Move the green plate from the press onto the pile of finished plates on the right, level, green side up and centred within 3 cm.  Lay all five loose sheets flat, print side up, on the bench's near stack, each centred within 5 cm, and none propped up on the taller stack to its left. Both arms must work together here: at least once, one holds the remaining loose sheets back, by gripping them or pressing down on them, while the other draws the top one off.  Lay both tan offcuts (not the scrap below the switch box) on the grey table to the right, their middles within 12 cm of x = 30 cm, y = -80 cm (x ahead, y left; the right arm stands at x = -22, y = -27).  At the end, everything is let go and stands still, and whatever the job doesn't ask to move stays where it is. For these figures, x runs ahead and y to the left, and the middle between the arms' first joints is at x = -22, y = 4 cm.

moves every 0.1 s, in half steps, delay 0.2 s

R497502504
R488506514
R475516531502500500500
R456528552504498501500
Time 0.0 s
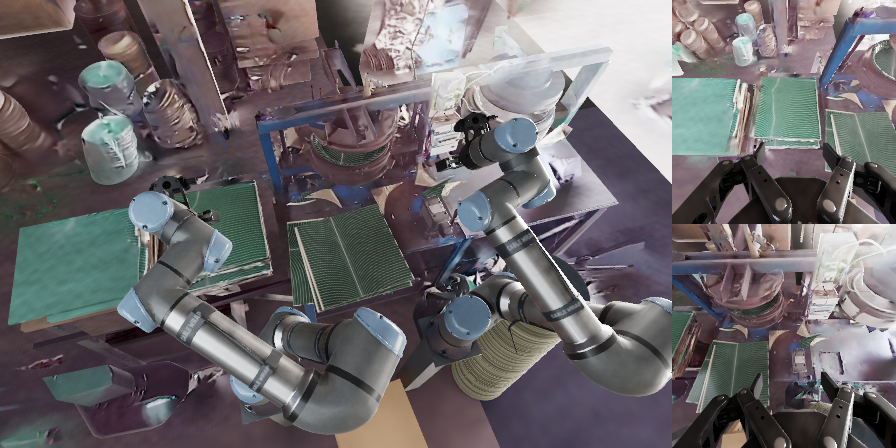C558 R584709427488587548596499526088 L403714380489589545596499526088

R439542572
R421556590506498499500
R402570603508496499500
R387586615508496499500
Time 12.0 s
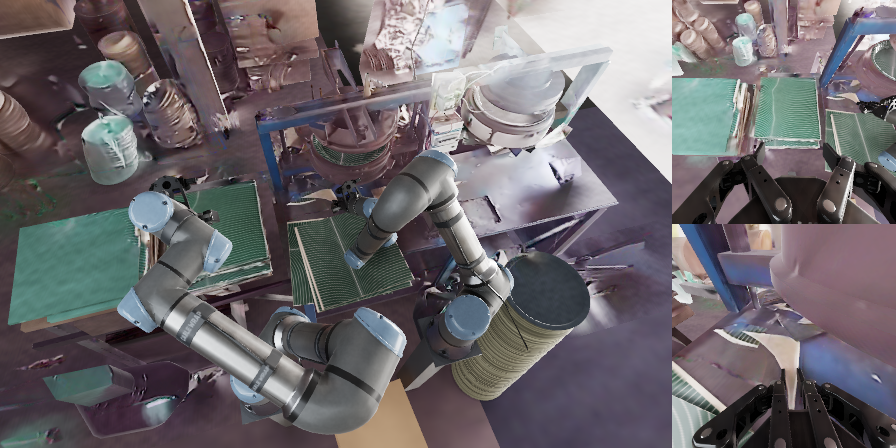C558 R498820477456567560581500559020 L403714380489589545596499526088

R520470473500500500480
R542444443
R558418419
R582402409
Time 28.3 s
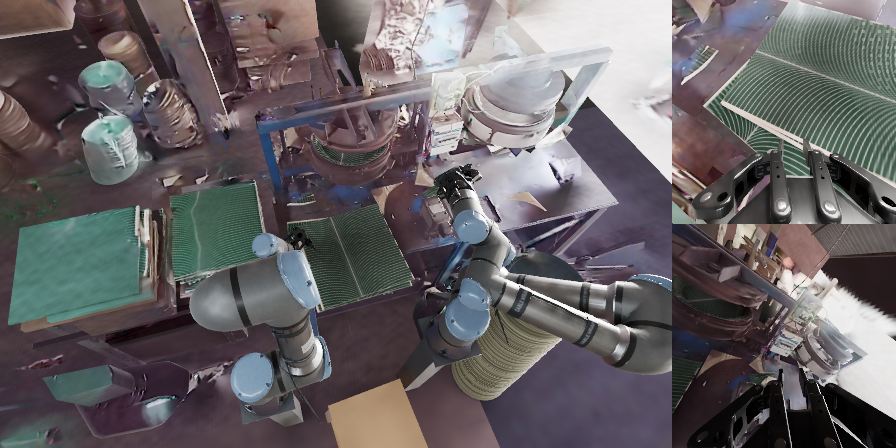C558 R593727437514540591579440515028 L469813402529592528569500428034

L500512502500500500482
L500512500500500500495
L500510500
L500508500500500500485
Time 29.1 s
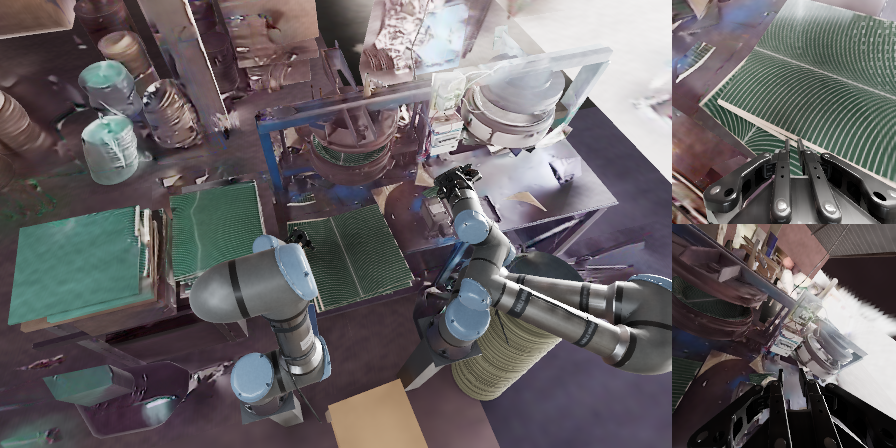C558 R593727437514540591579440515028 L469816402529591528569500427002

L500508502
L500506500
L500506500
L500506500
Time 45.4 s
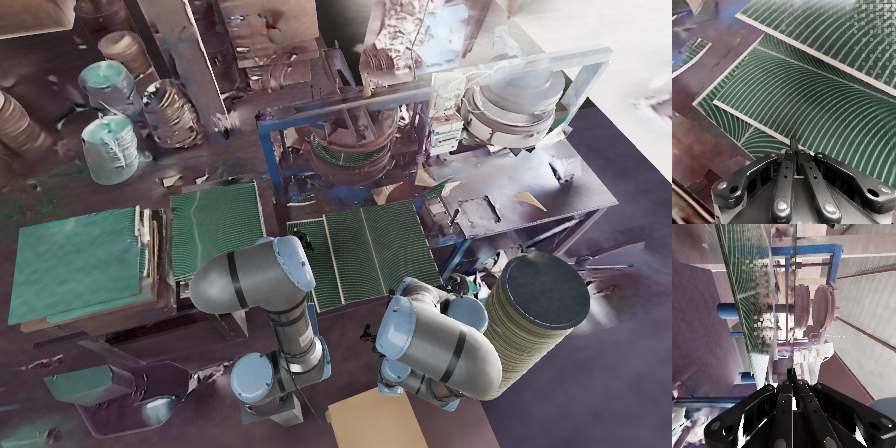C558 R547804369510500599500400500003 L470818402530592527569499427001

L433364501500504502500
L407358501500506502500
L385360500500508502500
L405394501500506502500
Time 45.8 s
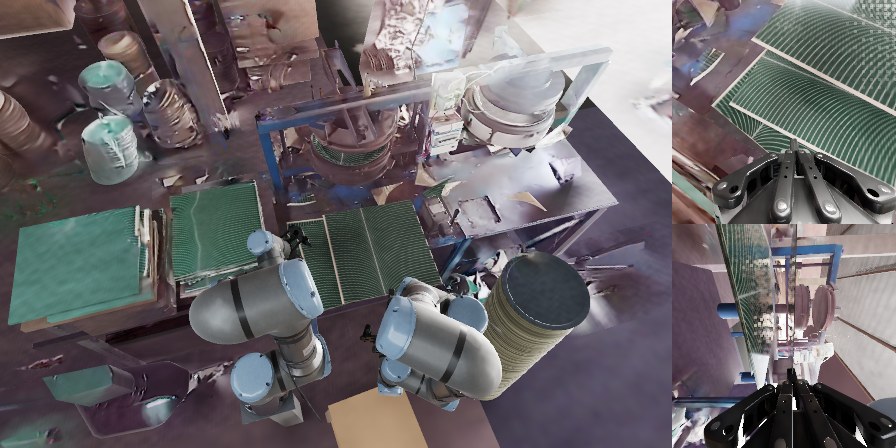C558 R547804369510500599500400500003 L464805402529592527568499427001

L397398499500508502500
L389398500499508504500
L377390501497510504500
L365382499497510504500
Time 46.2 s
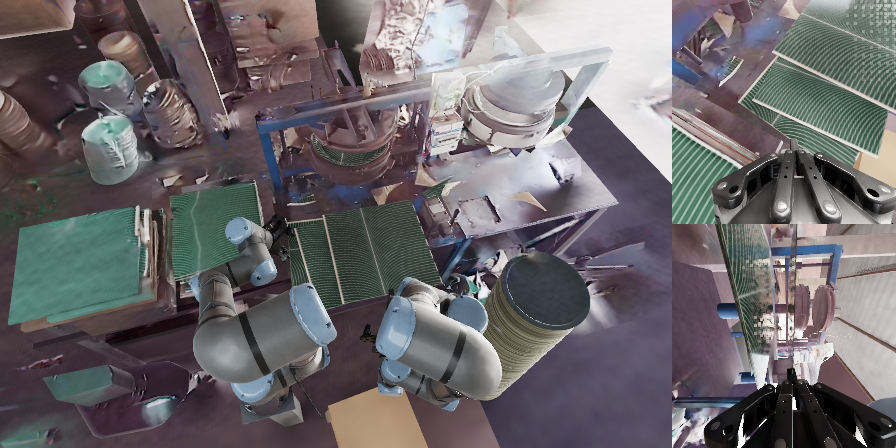C558 R547804369510500599500400500003 L451791402529592525566500425001

L393406499497508504500
L389402496497508504500
L388398490
L377388485
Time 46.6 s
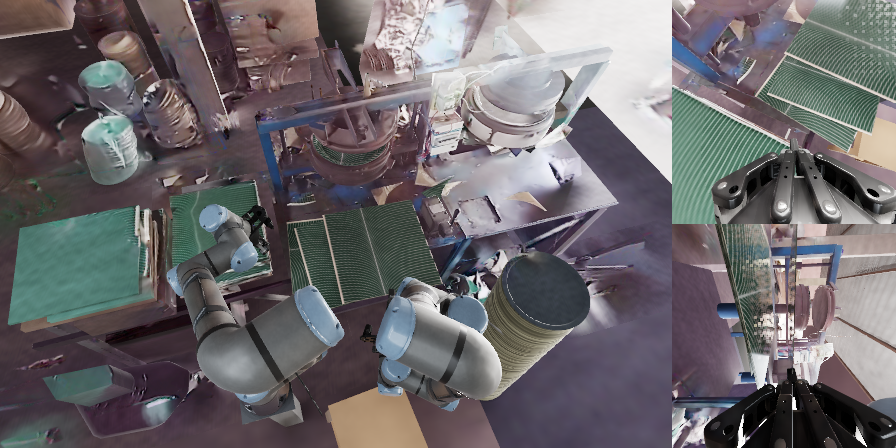C558 R547804369510500599500400500003 L435778402529593523562500422001

L368380475497498504500
L398404477
L397402471498494502500
L396398461500490502514
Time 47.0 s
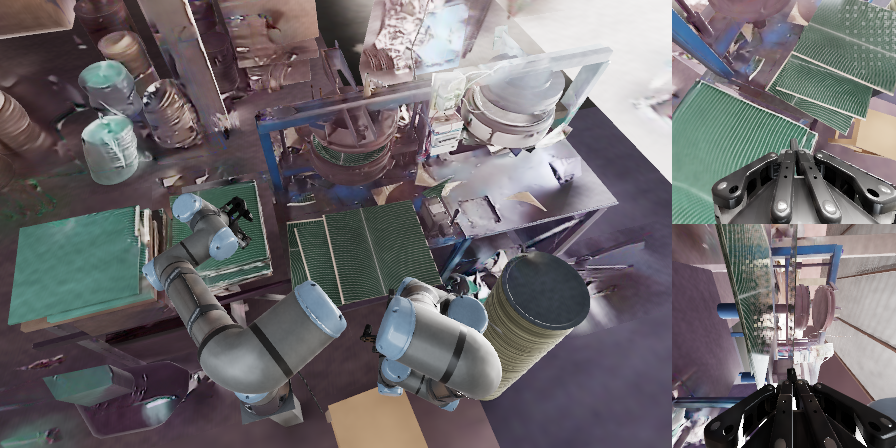C558 R547804369510500599500400500003 L421765400528593522562499422001

L388388450500486502508
L382380435500480502518
L409406447500482502518
L410404439498480502506
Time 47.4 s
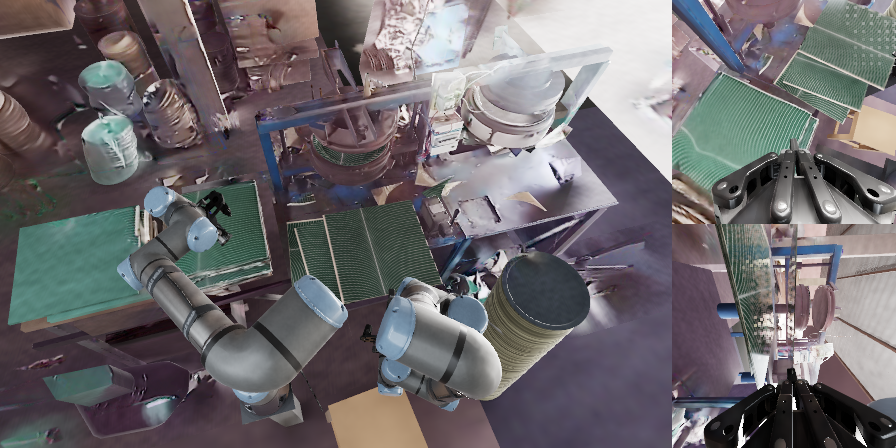C558 R547804369510500599500400500003 L410754395527594522565499424012

L411402429498474502518
L405394416498470502511
L401388401498464502519
L424412421500470502519
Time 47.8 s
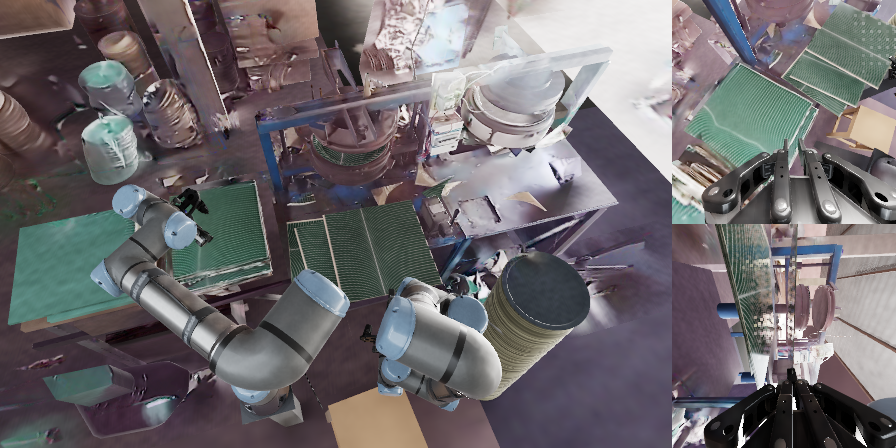C558 R547804369510500599500400500003 L399743387524594524572499431018

L426410413500468502512
L426408409500464502519
L418398397500460502511
L413392389498456502519
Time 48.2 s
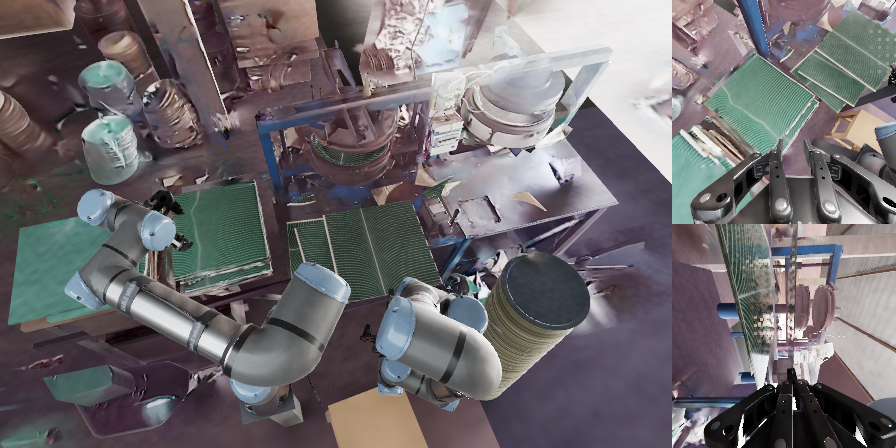C558 R547804369510500599500400500002 L387730375520594527582499443037

L432414412498466502519
L430412409498464502511
L429408405500464502519
L420400396500460502511
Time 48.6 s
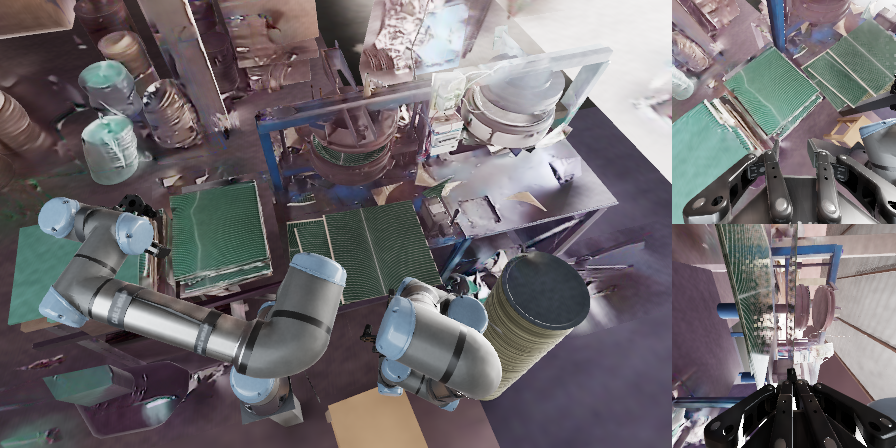C558 R547804369510500599500400500002 L378719364515595529590499457055

L413392387500456502519
L432416412500466502519
L430414409498464502511
L428412407498464502518
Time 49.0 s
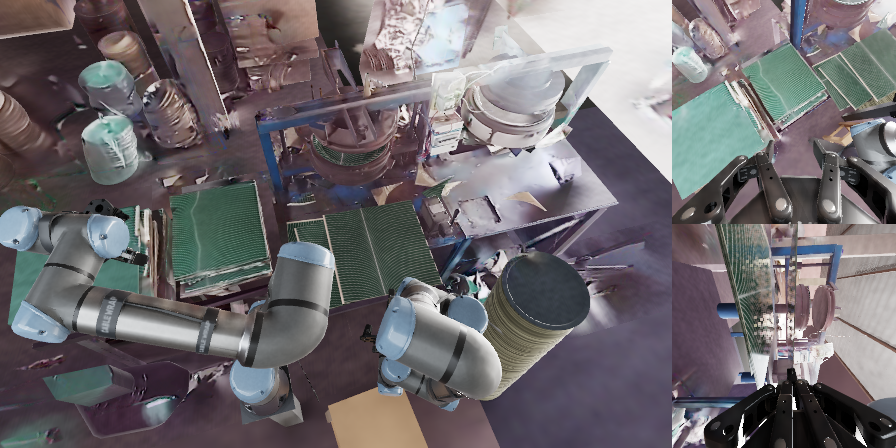C558 R547804369510500599500400500002 L369709353510595531596500471066

L422402398498460500511
L427410405498464500513
L437420416500468500513
L456444441500478500506
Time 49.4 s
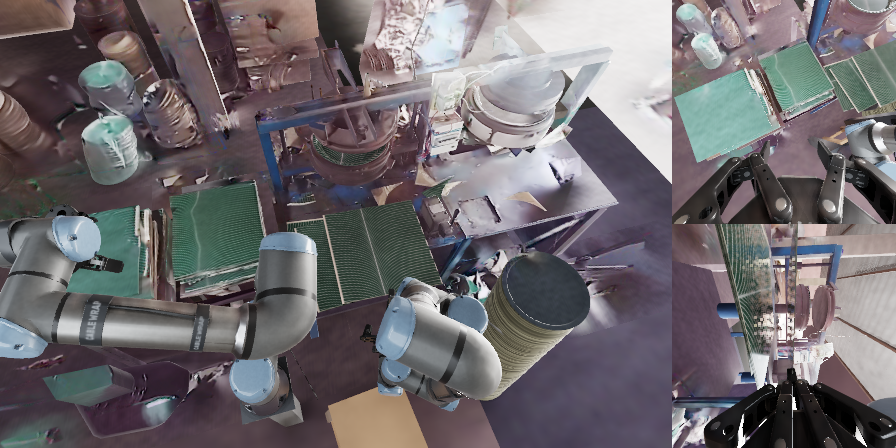C558 R547804369510500599500400500002 L359697340504595531599499487083

L473464462500486500500
L485480480500492500500
L493490489
L497494495
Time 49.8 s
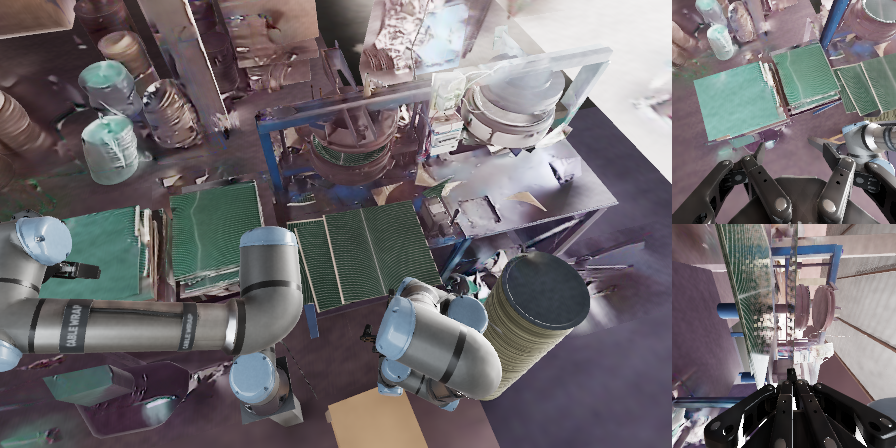C558 R547804369510500599500400500002 L355692335502595531600499494088

L498496498
hold
hold
hold
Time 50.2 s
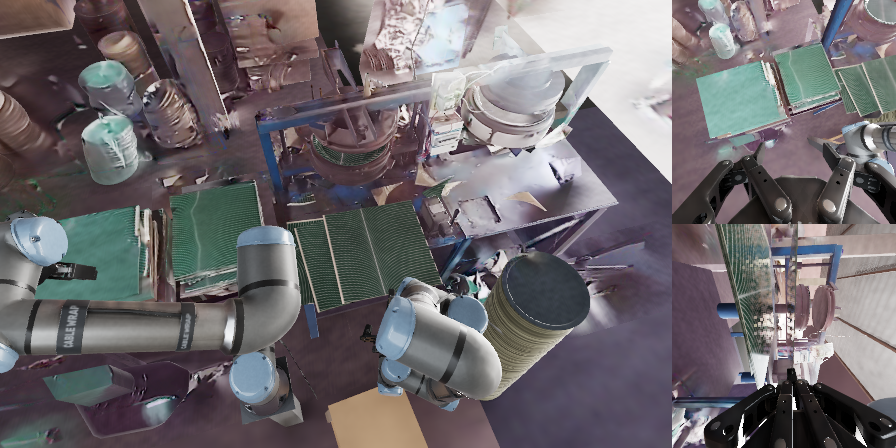C558 R547804369510500599500400500002 L355691334502595531600499495088

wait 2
R493498509
R485496520
R478494529
R477492531
R444470524500492500498
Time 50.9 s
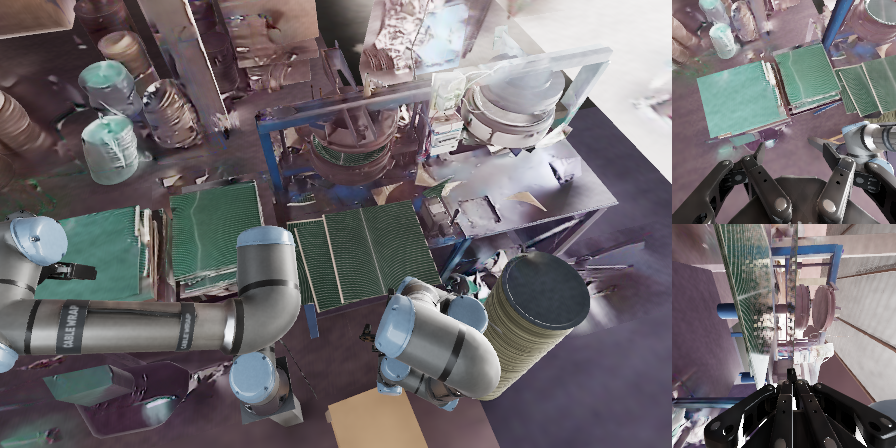C558 R546803371510500599500400500003 L355691334502595531600499495088

R413448516500486500498
R383426501500476500498
R364408489500470500498
R353398481500466500498
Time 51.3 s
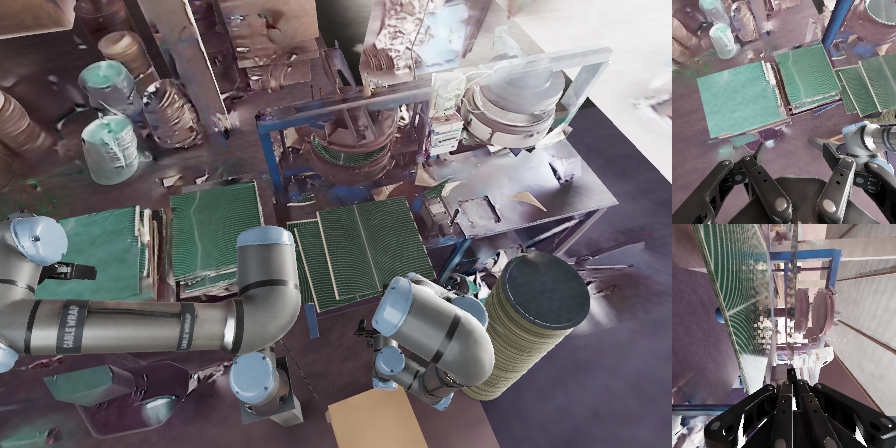C558 R539800373507500600500400500003 L355691334502595531600499495088

R348392476500462500498
R383416481500470500498
R382412489500466500498
R379408497500462500498
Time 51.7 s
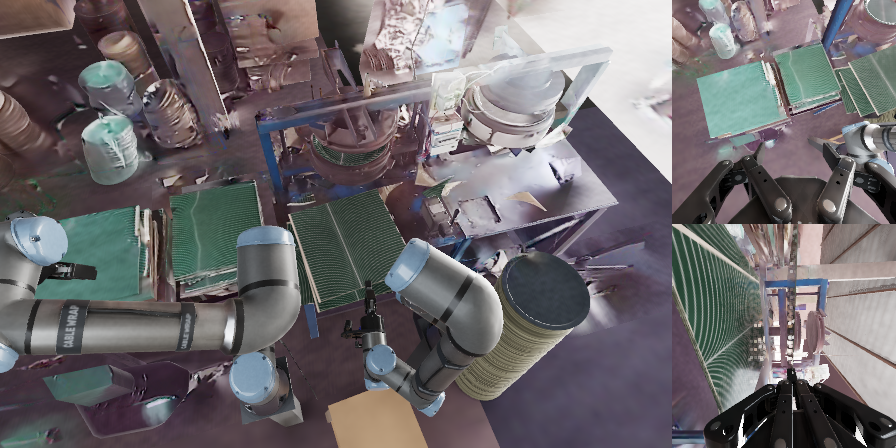C558 R521788371492500600500400500003 L355691334502595531600499495088

R373400512500454500498
R367394526500446500498
R374396545500440500498
R385400558500436500498
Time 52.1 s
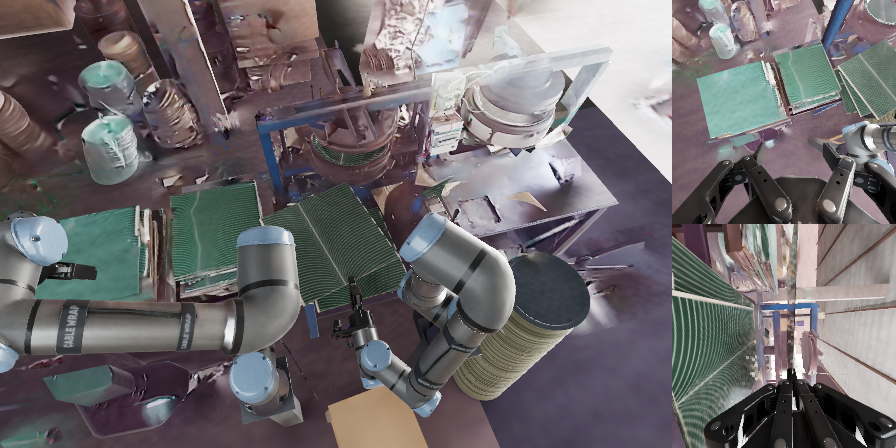C558 R507777371476500597500400500003 L355691334502595531600499495088

R399408572500436500498
R410414582500434500498
R419418587500434500498
R423420590500434500498
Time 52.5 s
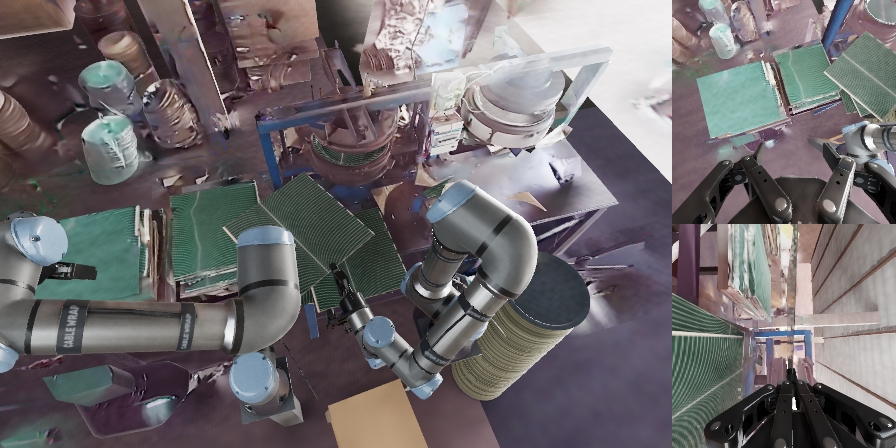C558 R492765379451500587500400500003 L355691334502595531600499495088

R427422591500434500498
R428422591500434500498
R429422589500436500498
R431422589500436500498
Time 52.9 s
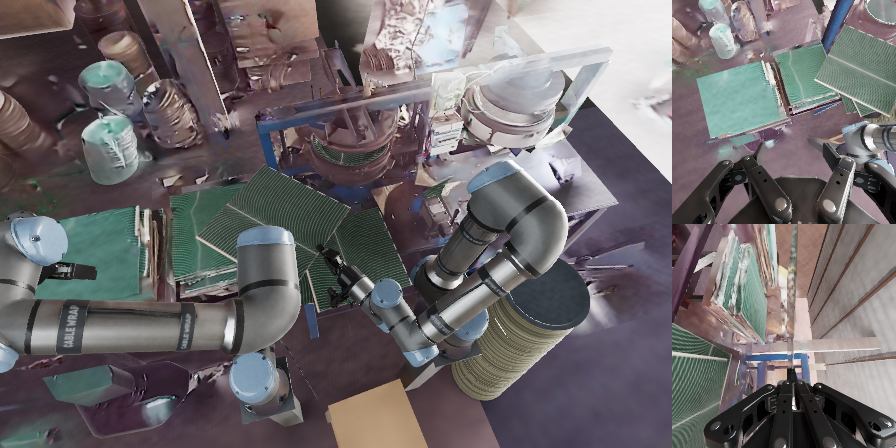C558 R481754392427500568500400500002 L355691334502595531600499495088

R441432576500444500498
R452442566500452498498
R469464546500468498498
R482480530500480498498
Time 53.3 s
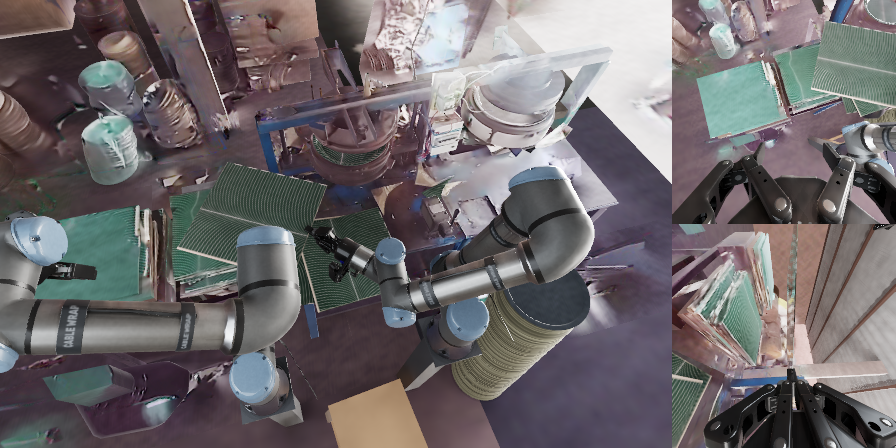C558 R474746400414500550501400500002 L355691334502595531600499495088

R490492517500490498498
R495498507
R497502504
hold
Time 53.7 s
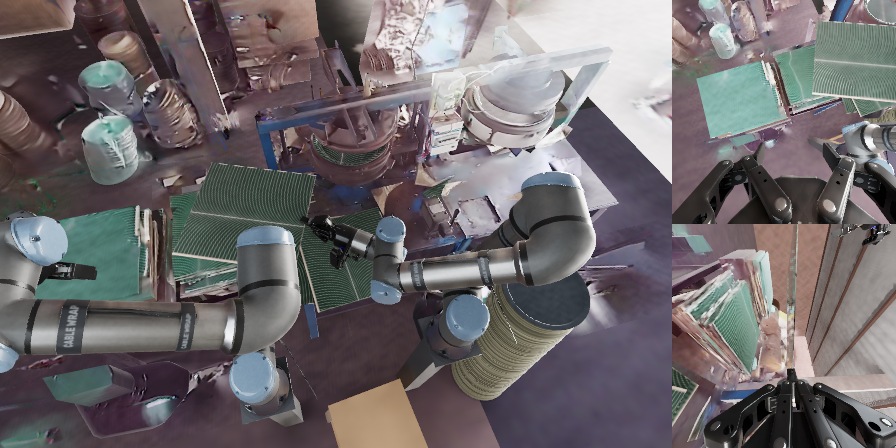C558 R472743404410500543500400500002 L355691334502595531600499495088

hold
hold
hold
hold
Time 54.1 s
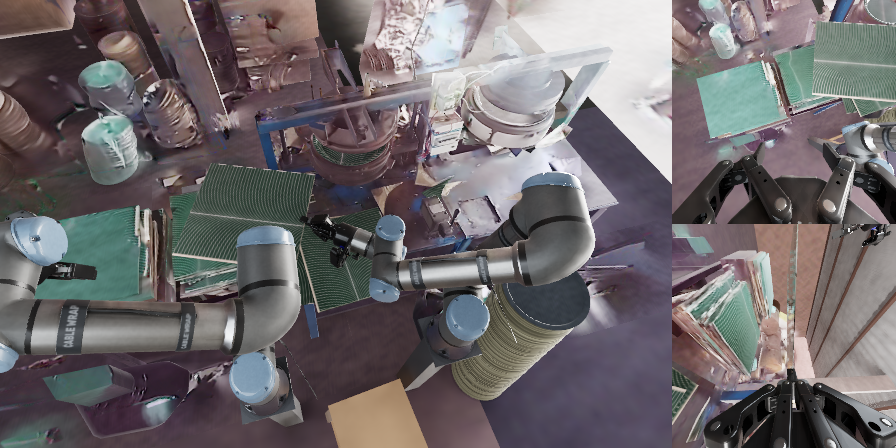C558 R471743404410500543500400500002 L355691334502595531600499495088

R492500501500498500498
R469504508500494502498
R433512519500488502498
R396524534500482502498
R363546555500476500498
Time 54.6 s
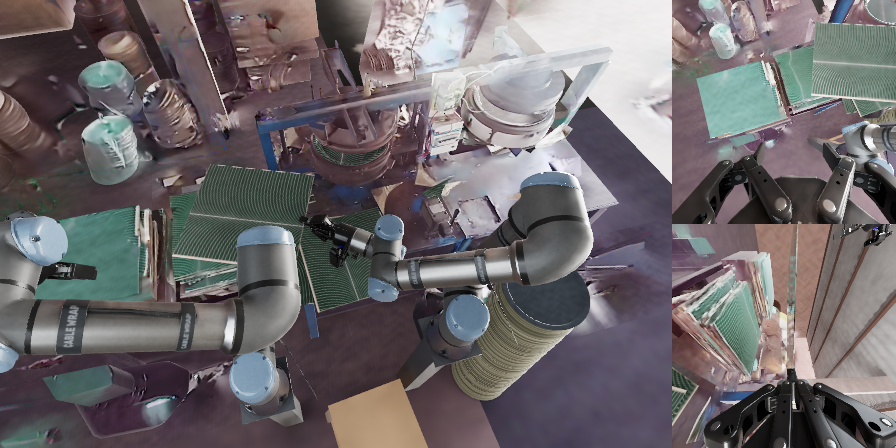C558 R468744405409500541500400500002 L355691334502595531600499495088

R344572577500472500498
R336602600500468500498
R346632619500466500498
R366658632500464502498
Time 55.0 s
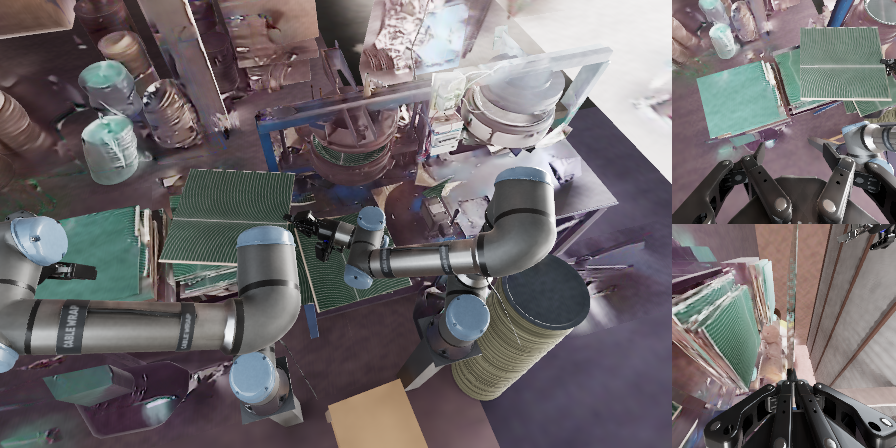C558 R452750411405501532500400500002 L355691334502595531600499495088

R396674637500466502498
R427678629500468502498
R456662611500474500498
R476628583500480500498
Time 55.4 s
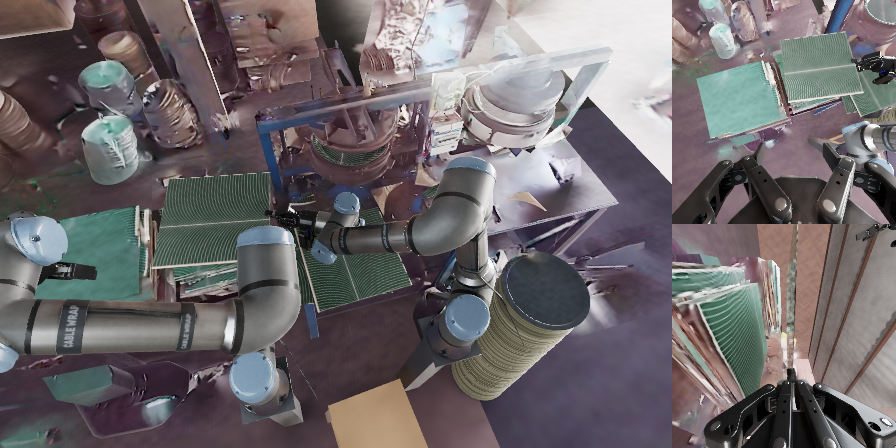C558 R436768427402500518500400500002 L355691334502595531600499495088

R490586555500488500498
R495552532500492500498
R500526516
R499512508
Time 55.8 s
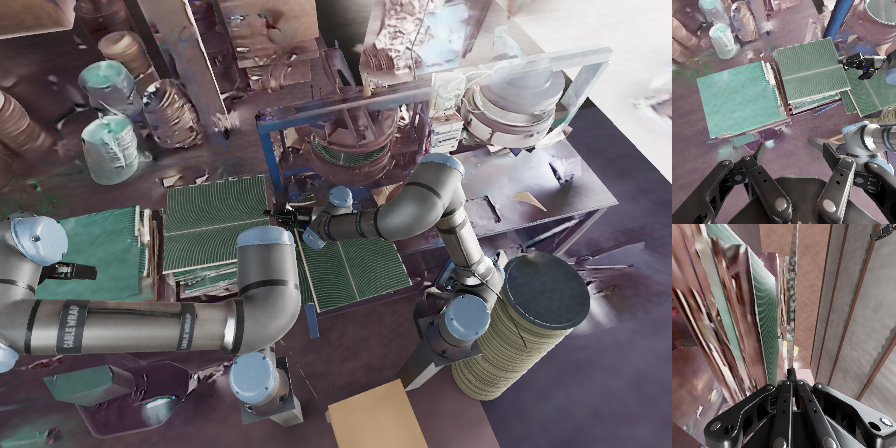C558 R433783436401500510500400500002 L355691334502595531600499495088

R499504504
hold
hold
hold
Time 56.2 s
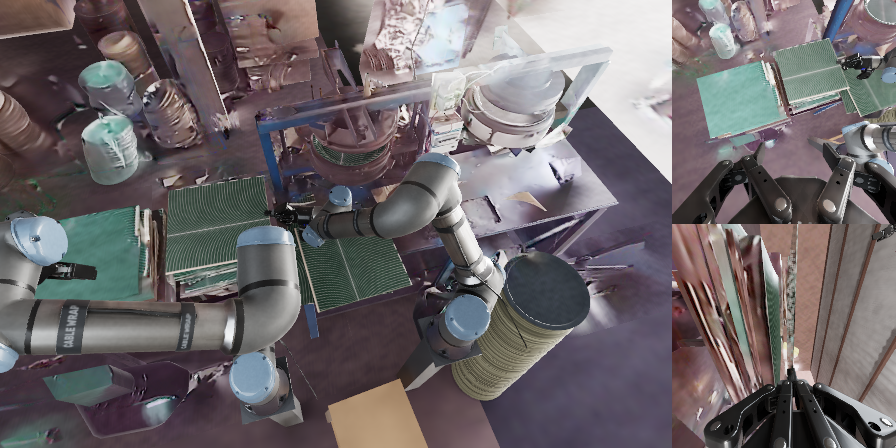C558 R433784437400500509500400500002 L355691334502595531600499495088

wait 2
R500508500
R500516502
R502526502
R501534504
R501536504
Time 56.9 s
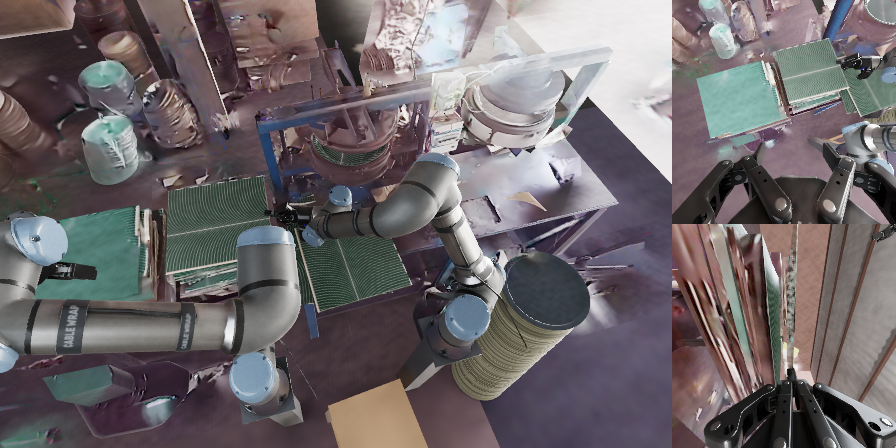C558 R433785437400500509500400500002 L355691334502595531600499495088

R502536502500502500498
R500526502500502500528
R500518500500502500528
R500512500500502500528
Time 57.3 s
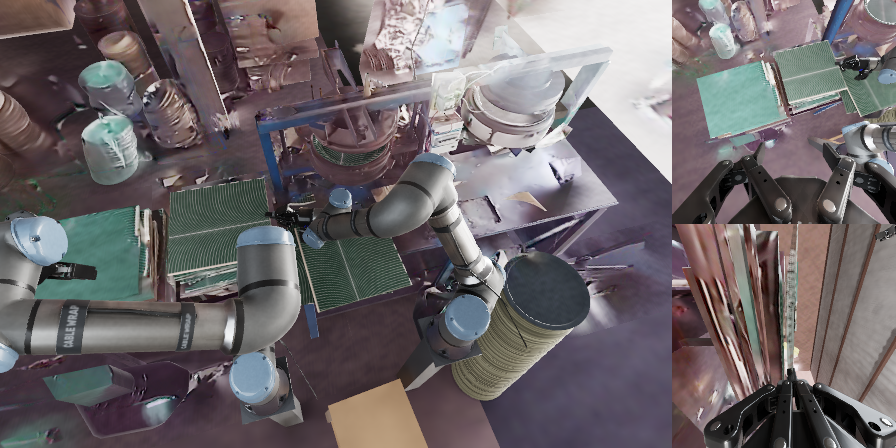C558 R433789438400500510500400500002 L355691334502595531600499495088

R500508498500500500528
R510506497500502500516
R521504497500504500500
R533504495
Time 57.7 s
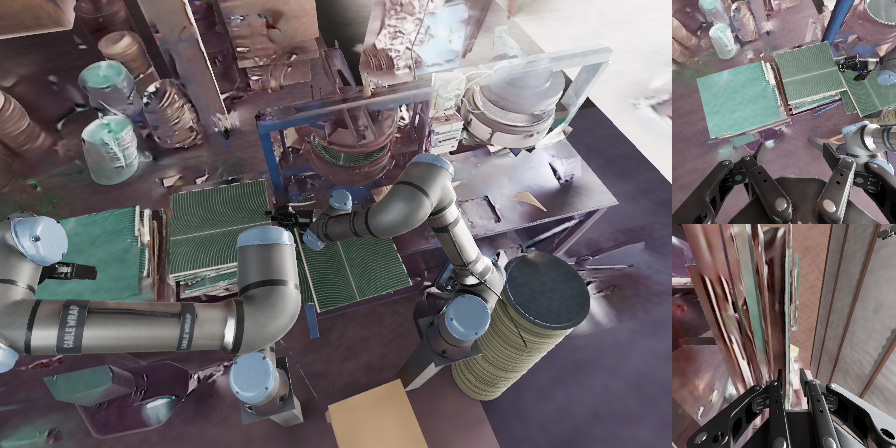C558 R433790438401500510500400500031 L355691334502595531600499495088

R541500496500508500500
R543492494500510500500
R548488493500512500500
R549474479500522500500
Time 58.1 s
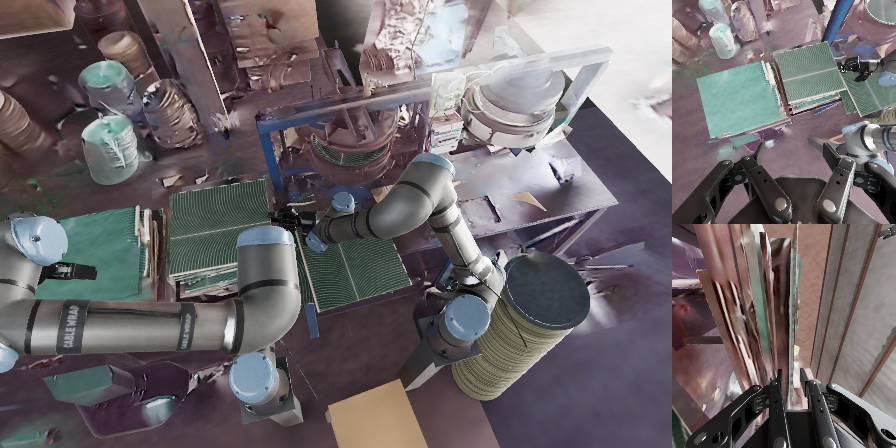C558 R438792437401500513500400500031 L355691334502595531600499495088

R550462463500532500500
R557444443502544500500
R562432430502554500500
R568424421502560500500
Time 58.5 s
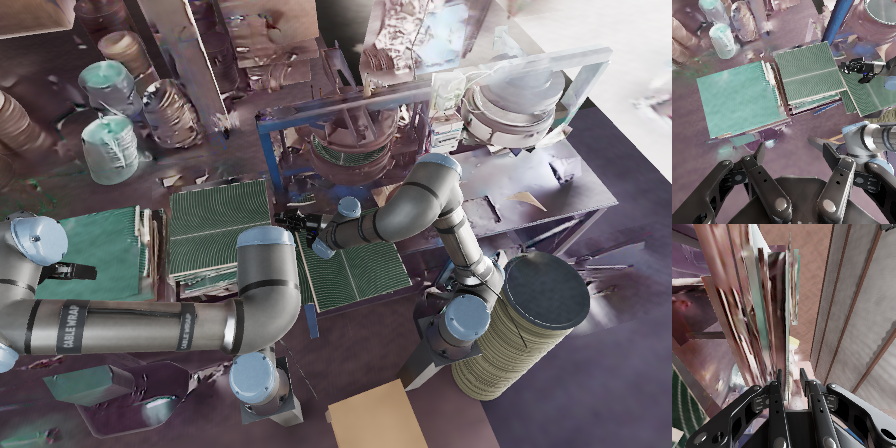C558 R443788434403500525500400500031 L355691334502595531600499495088

R572420417500564500500
R575420414500566500500
R577420414500566502500
R579420412500568502500
